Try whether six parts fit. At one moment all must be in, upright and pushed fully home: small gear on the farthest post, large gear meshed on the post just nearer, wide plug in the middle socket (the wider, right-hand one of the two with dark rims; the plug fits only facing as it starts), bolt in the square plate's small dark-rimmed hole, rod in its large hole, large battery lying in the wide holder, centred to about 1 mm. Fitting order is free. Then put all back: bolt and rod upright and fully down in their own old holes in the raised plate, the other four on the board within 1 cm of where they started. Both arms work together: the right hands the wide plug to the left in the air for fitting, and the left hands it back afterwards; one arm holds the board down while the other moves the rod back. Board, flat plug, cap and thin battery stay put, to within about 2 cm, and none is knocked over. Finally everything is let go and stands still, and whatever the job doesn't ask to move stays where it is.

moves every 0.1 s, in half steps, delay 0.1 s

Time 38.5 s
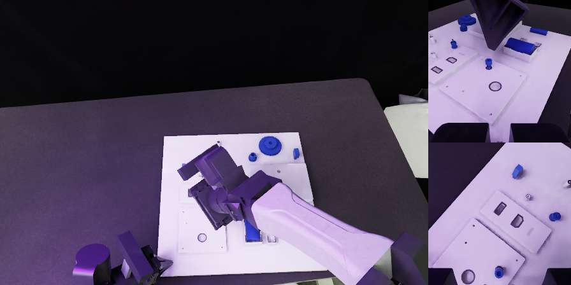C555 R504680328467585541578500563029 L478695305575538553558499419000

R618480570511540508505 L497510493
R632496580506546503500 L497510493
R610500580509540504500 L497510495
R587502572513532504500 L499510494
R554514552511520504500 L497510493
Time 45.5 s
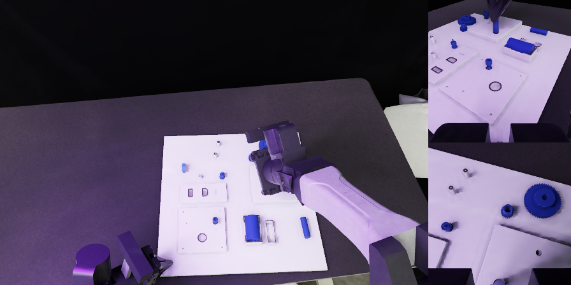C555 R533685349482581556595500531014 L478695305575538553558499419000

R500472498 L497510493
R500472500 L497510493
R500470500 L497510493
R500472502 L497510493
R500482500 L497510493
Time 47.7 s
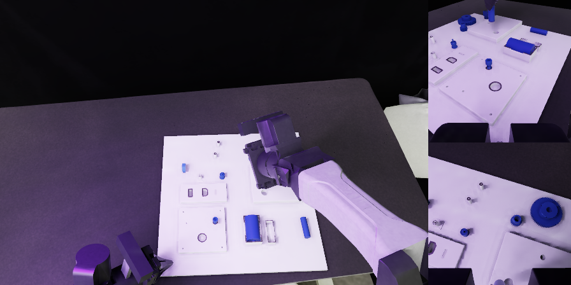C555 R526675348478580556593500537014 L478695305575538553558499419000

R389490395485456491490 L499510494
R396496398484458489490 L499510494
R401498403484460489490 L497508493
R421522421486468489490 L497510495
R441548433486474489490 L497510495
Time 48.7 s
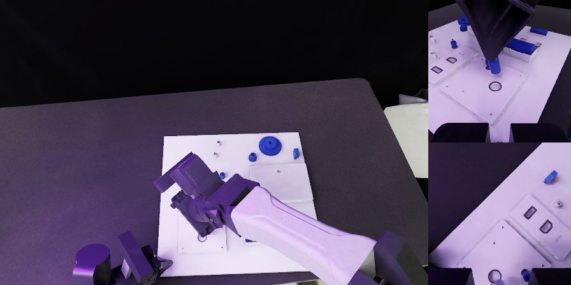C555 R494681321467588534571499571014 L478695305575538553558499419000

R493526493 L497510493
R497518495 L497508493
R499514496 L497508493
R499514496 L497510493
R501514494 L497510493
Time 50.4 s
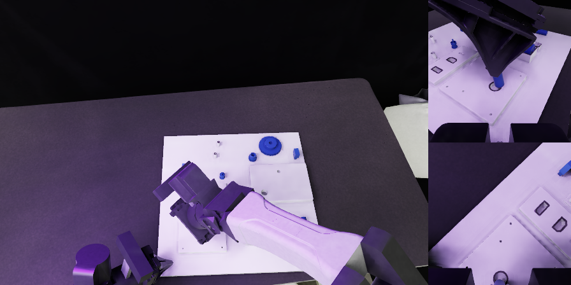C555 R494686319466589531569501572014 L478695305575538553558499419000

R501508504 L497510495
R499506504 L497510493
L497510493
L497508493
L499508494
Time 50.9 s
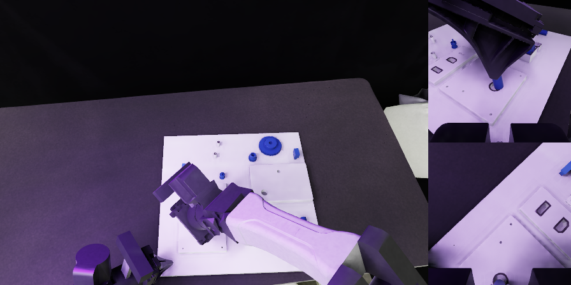C555 R494687320466589532569500573014 L478695305575538553558499419000

L499510494
L497510493
L497510495
L497510495
L497508495
L497510495
L497508495
L497510493
L497510495
L497510493
R498502502 L497508495
R496504501500502498490 L497508495
R495506503 L497510493
R495506505 L497510493
R497508506 L497510493
R500506502 L497508493
R500496500 L499508494
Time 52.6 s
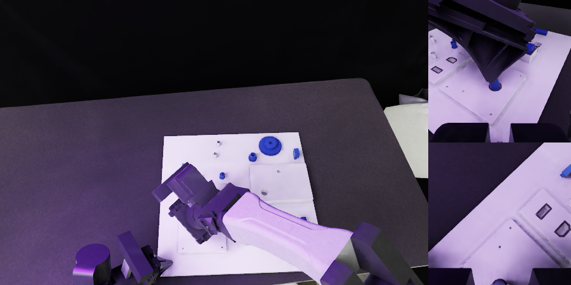C555 R493688321466589532569500572014 L478695305575538553558499419000

R500496500 L497510493
R500496500 L497510493
R500496500 L497510495
R500496500 L497510493
R500496500 L497510493
R500496498 L497510493
R498496498 L497508493
R498496498 L497508493
R498496498 L497510493
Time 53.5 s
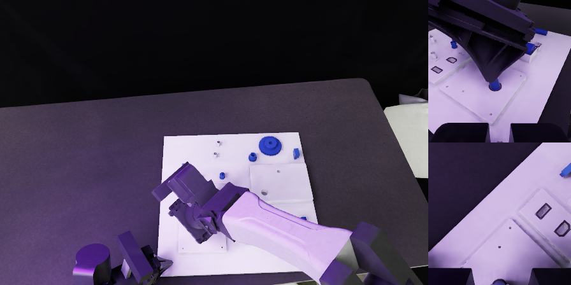C555 R493688321467589532569500572013 L478695305575538553558499419000

R498496498 L497510493
R498496498 L497510493
R500496498505498505490 L497510493
R502496498507498507490 L499510494
R503498496510498512490 L499510494
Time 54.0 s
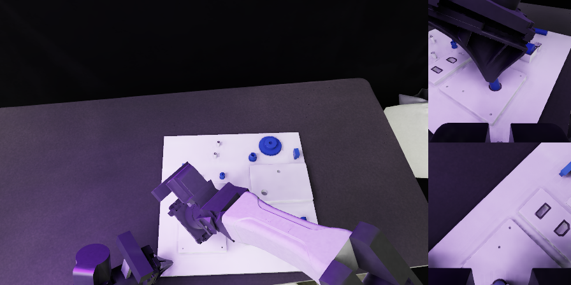C555 R493688321467589532570500572013 L478695305575538553558499419000

R503498496514498515490 L497508493
R505498497514498515490 L497510495
R505498497514498515490 L497510495
R505498497514498513490 L497510495
R505498497512498512490 L497510495
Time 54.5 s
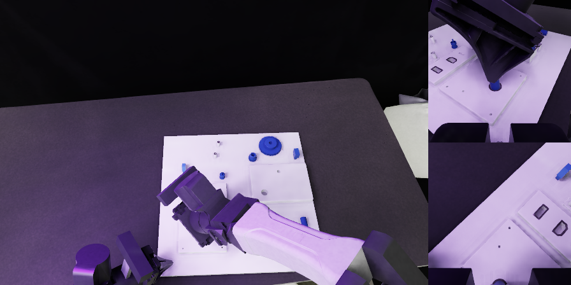C555 R493689320461584538570500572013 L478695305575538553558499419000

R505500497508498510490 L497510493
R504504499507498507490 L497510493
R504502499505498505490 L497510495
R504500501 L497508495
L497508493
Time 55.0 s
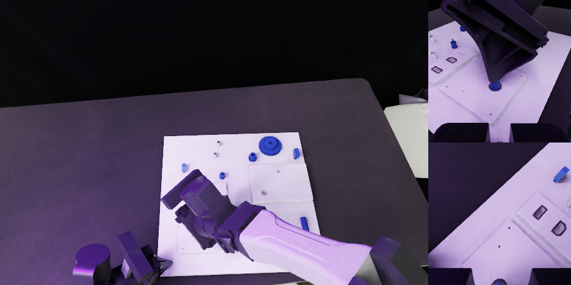C555 R493689320458581541570500572013 L478695305575538553558499419000

L497510493
L497510493
L497510493
L497510493
L499510494
L499510494
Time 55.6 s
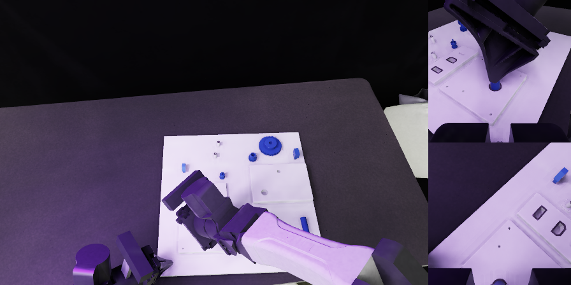C555 R494689320457580542570500572013 L478695305575538553558499419000

L497510493
L497510495
L497510495
L497508495
L497510495
L497510495
R498496498500500500521 L497510493
R498490498500500500521 L497508493
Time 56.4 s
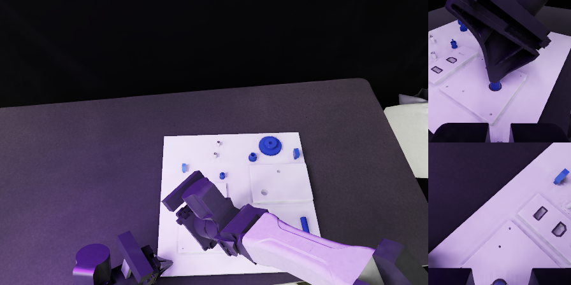C555 R493689320457580542569500572014 L478695305575538553558499419000

R498490500500500500520 L497510493
R502490502 L497510493
R501452508506502503500 L497510493
R498414512509502508500 L497510493
R501402516509504508500 L497510493
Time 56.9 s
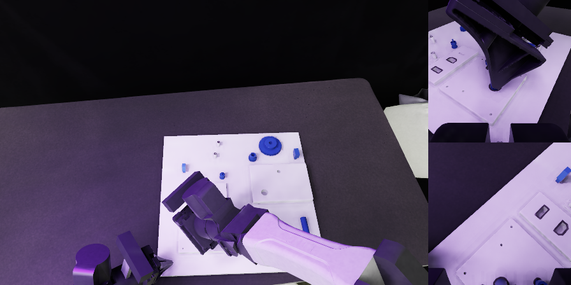C555 R494688319456580541568500573034 L478695305575538553558499419000

R499402526509504508500 L497510493
R523434551508514503500 L497508493
R549468570502520498500 L497508493
R575484601502530498500 L497510493
R585484627506536501500 L497510493
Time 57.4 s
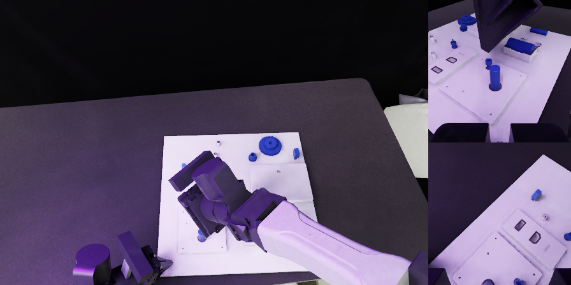C555 R498676326456577547573501568034 L478695305575538553558499419000

R587484641510538502500 L497510493
R584486643510538502500 L497510493
R580484646511536504500 L497510493
R579478650515536505500 L499510494
R568484640517532507500 L499510494
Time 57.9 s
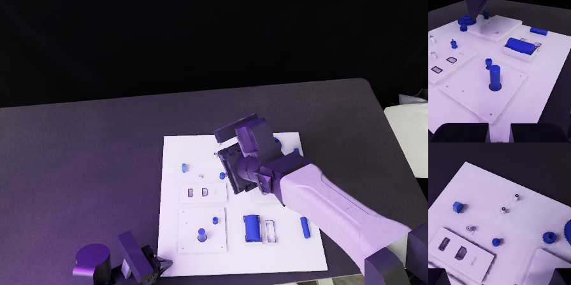C555 R518676351470576557589501546034 L478695305575538553558499419000

R556492628519530505500 L497510493
R539522590511522504500 L497510495
R530546560506518501500 L497510495
R518548536502514500500 L497510495
R514544523502512498500 L497510495
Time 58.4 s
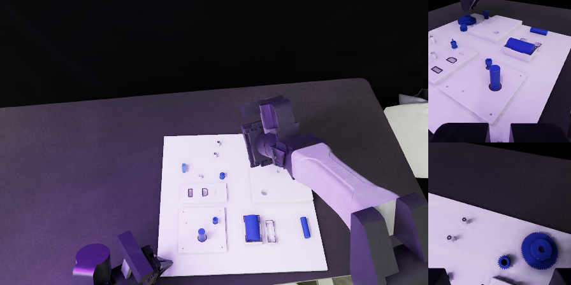C555 R529681368477573564595501532034 L478695305575538553558499419000

R510538514500508498500 L497510495
R510534512498508498500 L497508493
R510524514500508498500 L497510493
R510516514500508498500 L497510493
R510512514502508498500 L497510493
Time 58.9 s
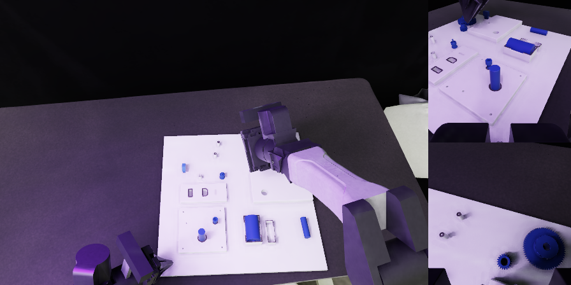C555 R529687367478574563595502532034 L478695305575538553558499419000

R510510514502508498500 L497510493
R510510514502508498500 L497510493
R510510512500508498500 L497510493
R508508512500506498500 L497510493
R506504509 L497510493
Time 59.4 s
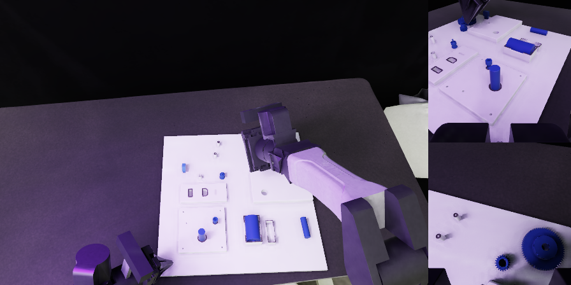C555 R529688368479574564595502530034 L478695305575538553558499419000

R503496509 L497510493
R499490508 L499510494
R497490508 L497510493
R497490506 L497508493
R497490506 L497510495
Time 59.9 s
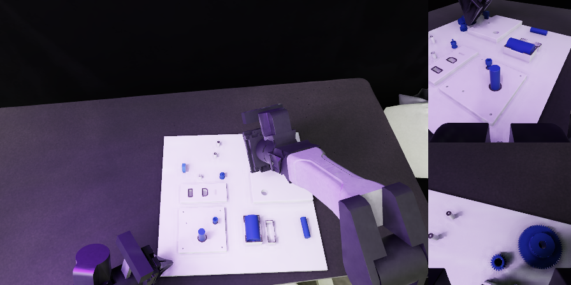C555 R530689368481575564596501528034 L478695305575538553558499419000

R497492506 L497510493
R497494504 L497508493
R498496500 L497508493
L497510493
L497510493
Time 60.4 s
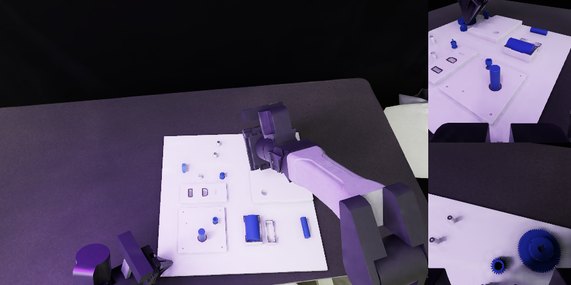C555 R530688369480574565596501528034 L478695305575538553558499419000

R491500517502498500500 L497510493
R482500535506498501500 L499510494
R479516539504498501500 L499508494
R483536529498498500500 L497508493
R492544511 L497510495
R494540501494498497500 L497510495
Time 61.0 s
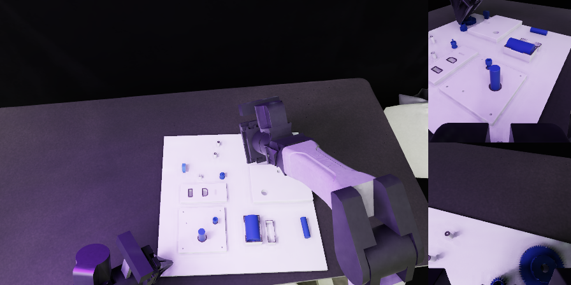C555 R528690375480572566596501528034 L478695305575538553558499419000

R494528501 L497508495
R493518503 L497510495
R493514503 L497510495
R494512501 L497510493
R494510499 L497510493
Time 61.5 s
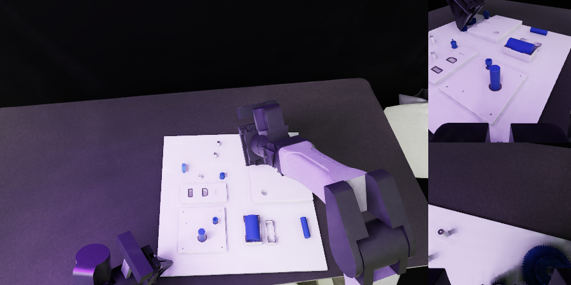C555 R528693376480573565596501528034 L478695305575538553558499419000

R496510499 L497510493
R496510499 L497510493
R496508497 L497510493
R496506497 L497510495
R496502497 L497510495
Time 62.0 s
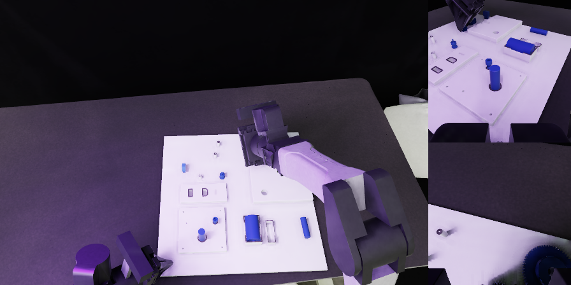C555 R528694376480574565596501528034 L478695305575538553558499419000

L497510493
L499510494
L497510493
L497510495
L497508495
L497510493
R502502500500500500473 L497510493
R502502498500500500473 L497508493
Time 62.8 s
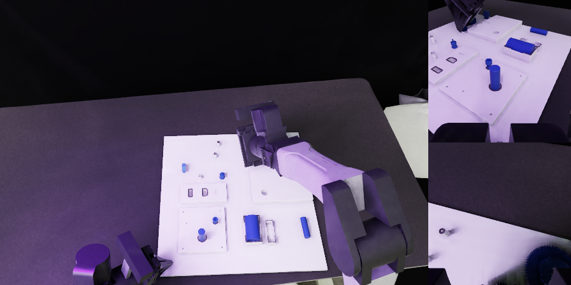C555 R527694376480574565596500529028 L478695305575538553558499419000

R500502498500500500485 L497510493
R500502498500500500490 L497510493
R502502498498500500490 L497510493
R502502498498500500490 L499510494
L499508494
L497510493
L497510495
L497510495
R504476501502500502490 L497510495
R506450503506500503490 L497510495
R496428511517500507490 L497510495
R486404520529498509490 L497510495
R476404520532496512490 L497508495
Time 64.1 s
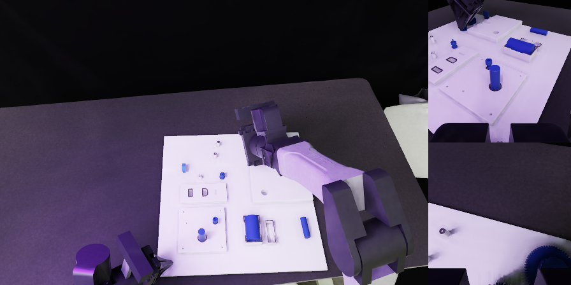C555 R527693376480573565596500529018 L478695305575538553558499419000

R469414517530494512490 L497508493
R438438515521488508490 L497510493
R406456516513482506490 L497510493
R398476516509482504490 L497510493
R407500518508484503490 L497510493
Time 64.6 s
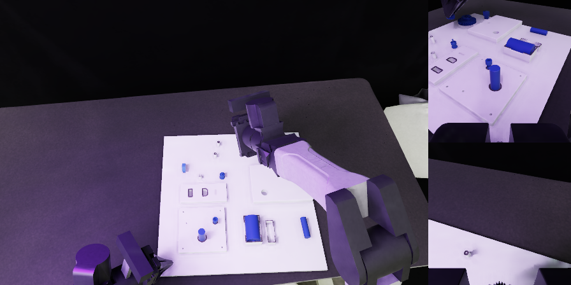C555 R518683380473563573594500534018 L478695305575538553558499419000

R442526508504490503490 L497508493
R463538504502492502490 L497510493
R479520506504496503490 L499510494
R486500508506498503490 L497508493
R491488506506498503490 L497510495
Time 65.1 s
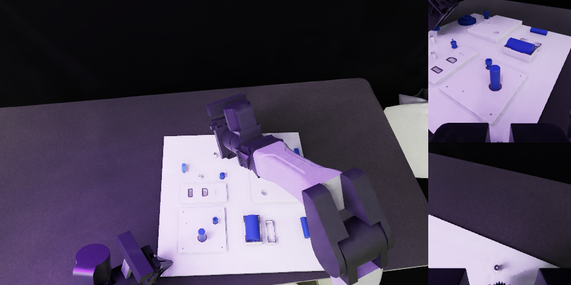C555 R508688381468563571591500540018 L478695305575538553558499419000

R491488505506498503490 L497510495
R491490505506498503490 L497510493
R491488505506498503490 L497510493
R493490503 L497510493
R494494499 L499510494
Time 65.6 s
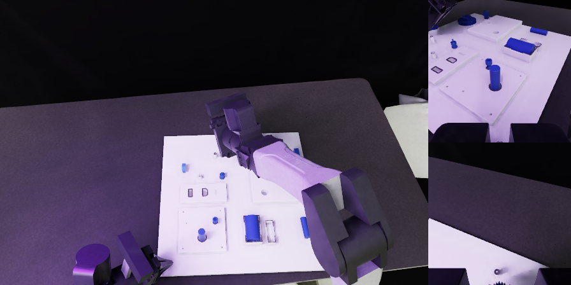C555 R508687382468561572591500541018 L478695305575538553558499419000

R496496497 L497510493
R497498495 L497510495
R499500496 L497508495
R501500496 L497508493
L497510493
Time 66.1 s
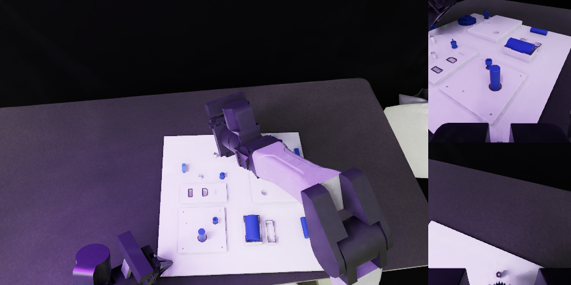C555 R507687382467560573591500541018 L478695305575538553558499419000

L497510493
L497510493
L497510493
R502496500 L497510493
L497510493
R496494509 L497510493
R493490517500502500490 L497510493
R492494523 L497510493
R491500527 L497510493
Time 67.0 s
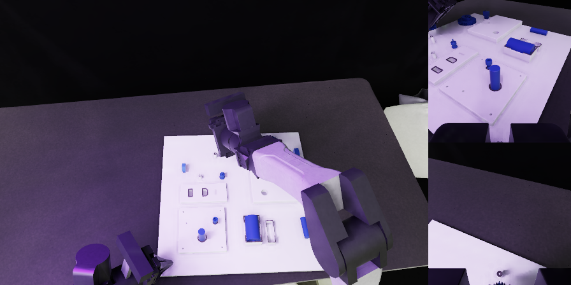C555 R507686382467560573591500541018 L478695305575538553558499419000

R494520521 L499510494
R498540512494502497490 L499510494
R501542506492502497490 L497508493
R501530508494502497490 L497508495
R501520508 L497510495
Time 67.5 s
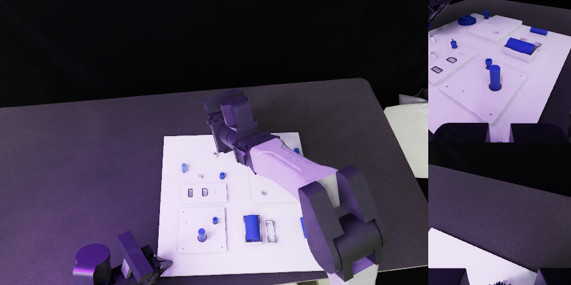C555 R506686385466559573591500541018 L478695305575538553558499419000

R501516508 L497510495
R501516508 L497510495
R501516508 L497508495
R501514506 L497510495
R502512502 L497508495
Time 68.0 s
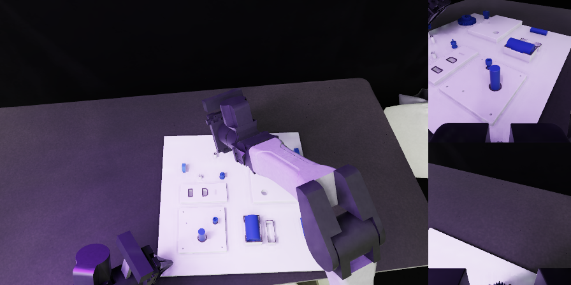C555 R505687385467560573591500541018 L478695305575538553558499419000

R502506500 L497510495
L497510493
L497510493
L497508493
L497510493
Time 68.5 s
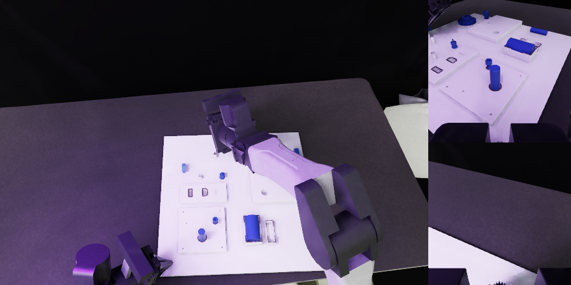C555 R505688386467560573591500541018 L478695305575538553558499419000

L497510493
R500504498 L499510494
R500508498 L497510493
R498510498 L497510493
R498512498 L497510495
R498512500 L497510493
R498510502 L497510493
R497508504 L497510493
R497506506 L497510493
R497504508 L497510493
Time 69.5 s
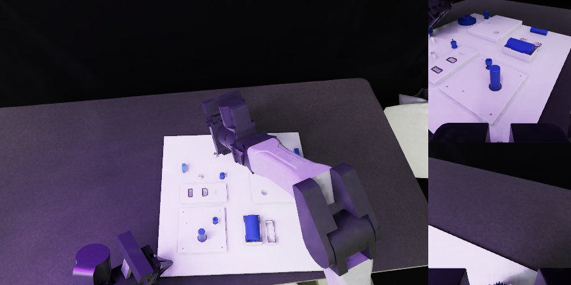C555 R505690385468561572591500541018 L478695305575538553558499419000

R497506508 L497510493
R497506506 L499510494
R499506506 L499510494
R497506504 L497508493
R497504504 L497508495
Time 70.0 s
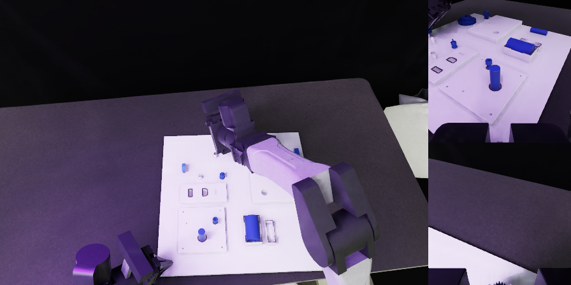C555 R505690386467561572591500541018 L478695305575538553558499419000

L497510495
L497510495
L497510495
L497510495
L497508495
L497510495
L497510493
L497510493
L497510493
R500502500498500500490 L497510493
R500504500494500499490 L499510494
R500508500491500496490 L499510494
